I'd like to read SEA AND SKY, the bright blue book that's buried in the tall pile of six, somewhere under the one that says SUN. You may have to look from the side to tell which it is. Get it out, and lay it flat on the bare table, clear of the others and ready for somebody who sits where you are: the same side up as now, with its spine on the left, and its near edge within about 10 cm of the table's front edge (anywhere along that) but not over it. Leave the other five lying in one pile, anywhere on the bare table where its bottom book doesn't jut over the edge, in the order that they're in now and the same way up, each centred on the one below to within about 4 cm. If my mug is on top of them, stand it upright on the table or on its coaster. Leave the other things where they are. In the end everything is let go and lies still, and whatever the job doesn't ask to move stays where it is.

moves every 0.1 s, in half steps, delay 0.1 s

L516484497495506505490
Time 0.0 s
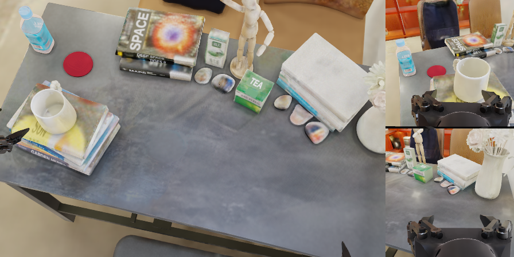C568 R585723279500559581600498501090e561655132 L395726349546561565582498443090e366689216

L530468496492510510490
L551460500489516515477
L559468500487518515482e400360552
L542486493490516512489
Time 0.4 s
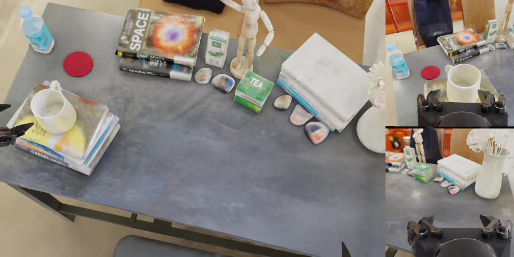C568 R585723279500559581600498501090e561655132 L403719350546568557578499438071e359680220

L533504493490512510482
L535504499491508508484e463416547
L533502499492510510489
L526504499493508508500
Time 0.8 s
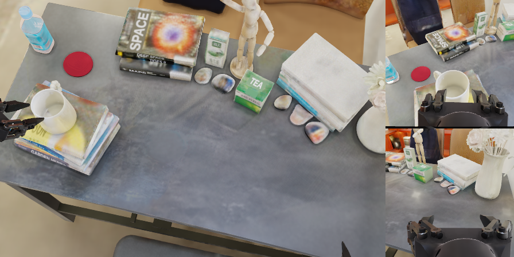C568 R585723279500559581600498501090e561655132 L410718350545575549573500432051e348661230

L519502502495506505500
L516504499495506503492
L512504499496504503492
L510504500497502505495e493458524
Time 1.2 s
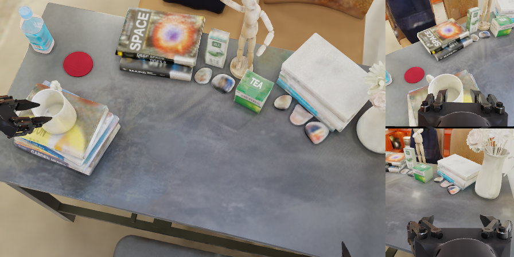C568 R585723279500559581600498501090e561655132 L415718350545578544569500428045e346653237

L512504499497504505500e492454528
L516500501497506505500
L508502500
hold
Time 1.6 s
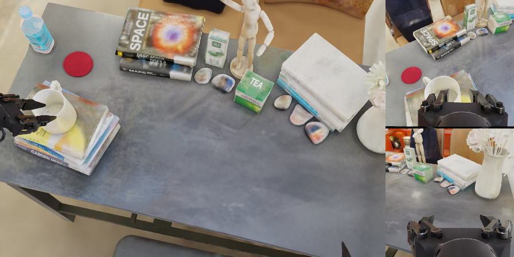C568 R585723279500559581600498501090e561655132 L418718350544580541567501426042e345646242

hold
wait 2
L503518505
L508534509
L509542506
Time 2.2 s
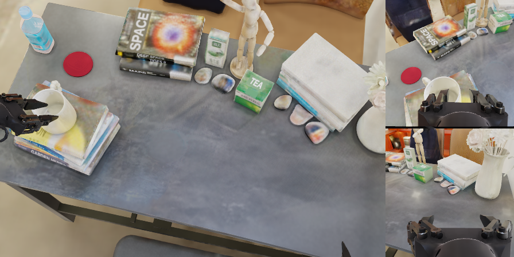C568 R585723279500559581600498501090e561655132 L418720351544580541568501426042e345645244

L509544506
L510542508
L508540507
L502524502
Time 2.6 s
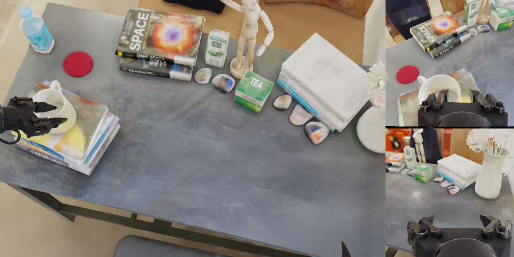C568 R585723279500559581600498501090e561655132 L421729353544580541568501426042e345639251

L500510498498500500460
L500500500500500500460
L500500500500500500472
L500500500500500500492
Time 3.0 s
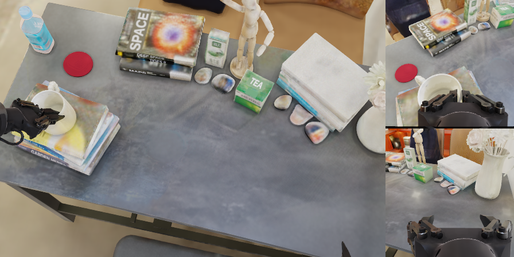C568 R585723279500559581600498501090e561655132 L421730353544580541568500426008e345638253

L500500500500500500494
L500500500500500500494
L500500500500500500494
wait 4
L500486500
L500472500
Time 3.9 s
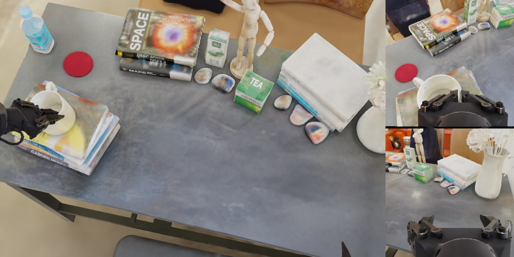C568 R585723279500559581600498501090e561655132 L420730353544580540568500427008e345638252

L503458505
L508450509
L506466507
L506482507
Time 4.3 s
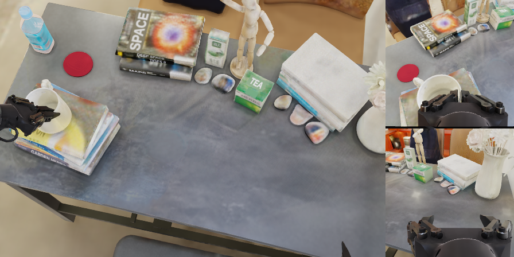C568 R585723279500559581600498501090e561655132 L420724352543581540568500427008e345640250

L505492503
L505492503
L503492504
L503492505
L503494504
L502496502
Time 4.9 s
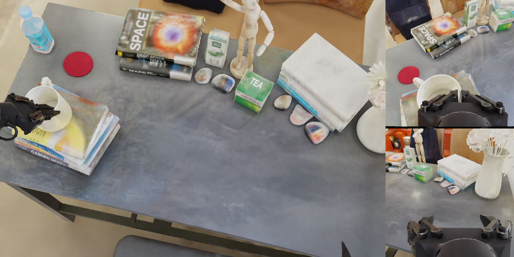C568 R585723279500559581600498501090e561655132 L420723353544580540568500427008e345641249

hold
hold
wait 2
R489500506496494501500 L500500531
R476500513492488502500 L500502559
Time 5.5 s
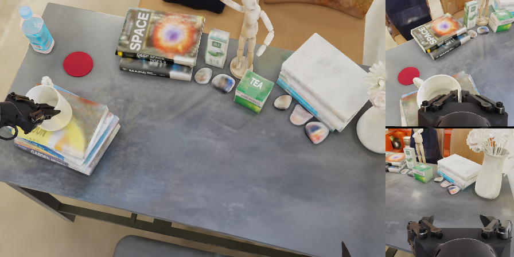C568 R585723279500559581600498502090e562655133 L421723354544580541568500426008e345639251

R473494518494484499494 L491506573
R475492517494484499494 L486512570
R477494515494488501495e557480521 L488510568
R475492519494486501494e565474525 L488510570
